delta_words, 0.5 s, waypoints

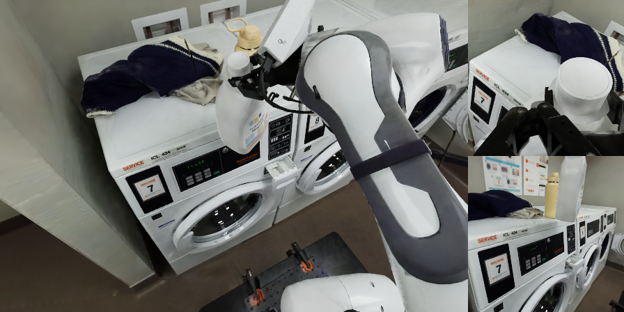R 12 338 478, -71 48 51, 44 -25 86, 54. Camera 641, 0 80 60, 100 0 0

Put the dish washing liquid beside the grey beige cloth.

R left 200 down 1 away 88 tipnear 13 cw 11 tipleft 8 close 39
